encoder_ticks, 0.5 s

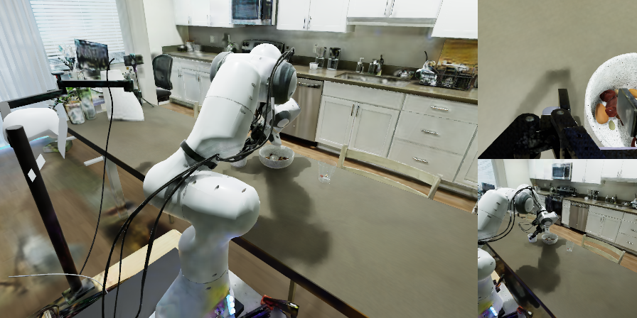R joints 14 40 9 -92 39 111 52, 523 377 67, -46 54 -70, 78 63 -2, 44. Camera -276 -360 640, 65 59 -48, 67 -74 0
2209,2507,2151,1006,2495,3307,2644,44

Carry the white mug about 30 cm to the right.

2209,2498,2151,987,2499,3318,2623,44
